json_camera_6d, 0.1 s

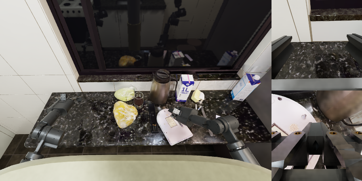R 234 133 857, -28 -5 96, 46 -88 9, 0. L -401 25 830, -3 -41 91, 100 -3 2, 78. Base. Camera 795, 0 -67 -75
{"right": {"position": [0.234, 0.133, 0.857], "rotation": [-0.842, -0.466, -0.271, 0.460, -0.883, 0.091], "gripper": 0.000}, "left": {"position": [-0.401, 0.025, 0.830], "rotation": [-0.018, -0.910, -0.415, 0.999, -0.028, 0.018], "gripper": 0.078}, "base": [0.000, 0.000, 0.000]}

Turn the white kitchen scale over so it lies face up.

{"right": {"position": [0.227, 0.127, 0.862], "rotation": [-0.842, -0.466, -0.270, 0.459, -0.883, 0.092], "gripper": 0.000}, "left": {"position": [-0.401, 0.025, 0.830], "rotation": [-0.018, -0.910, -0.414, 0.999, -0.028, 0.018], "gripper": 0.078}, "base": [0.000, 0.000, 0.001]}
